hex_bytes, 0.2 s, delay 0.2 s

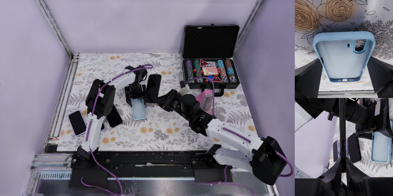R 35 743 421, -65 23 72, 51 84 20, 8. L -69 947 507, 3 100 -4, 99 -2 16, 75. Camera 965, -1 87 50, 100 1 0

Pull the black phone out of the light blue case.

800800800800800800FFF7FC8037FC8008008008D4
